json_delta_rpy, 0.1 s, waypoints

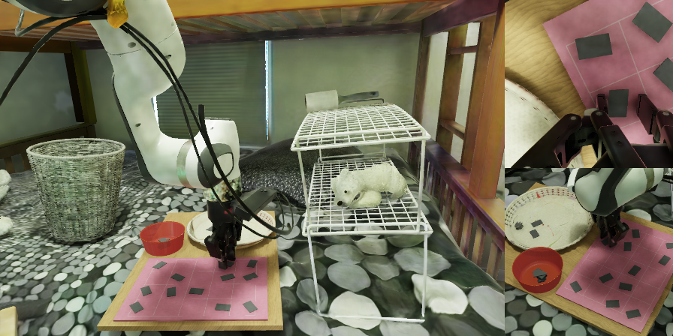R 544 149 32, 0 0 -100, -86 -52 0, 36. Camera 225 -512 488, 50 82 -29, 85 -53 -4

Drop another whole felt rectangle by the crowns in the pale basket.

{"arm": {"position": {"x": 1.0, "y": -0.2, "z": 0.7}, "rotation": {"roll": 0.0, "pitch": -0.7, "yaw": -0.2}}}
